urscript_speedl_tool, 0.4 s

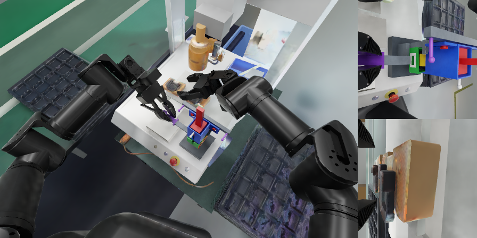R 16 632 459, -69 59 42, -51 1 -86, 76. L -31 615 307, 60 64 -47, -62 0 -79, 15. Camera 711, 0 90 44, 100 0 0

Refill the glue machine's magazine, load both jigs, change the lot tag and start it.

speedl(in_tool([0.014, -0.004, 0.033, 0.00, -0.01, 0.02]), a=5) # right
rq_move(37) # right
speedl(in_tool([0.000, 0.000, 0.000, 0.00, 0.00, 0.00]), a=5) # left
rq_move(255) # left
